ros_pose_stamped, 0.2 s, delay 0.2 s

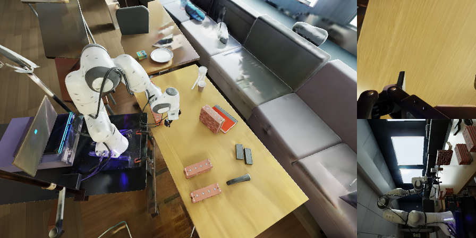R 403 132 158, -1 0 -100, 73 68 0, 89. Camera 379 -481 1173, 6 53 -84, 100 -10 1
pose: {position: {x: 0.4034, y: 0.1318, z: 0.1580}, orientation: {x: -0.397, y: -0.918, z: 0.000, w: 0.004}}
gripper: {position: 0.0892}

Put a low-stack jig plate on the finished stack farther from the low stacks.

pose: {position: {x: 0.3545, y: 0.1909, z: 0.1620}, orientation: {x: -0.514, y: -0.858, z: 0.000, w: 0.000}}
gripper: {position: 0.0887}
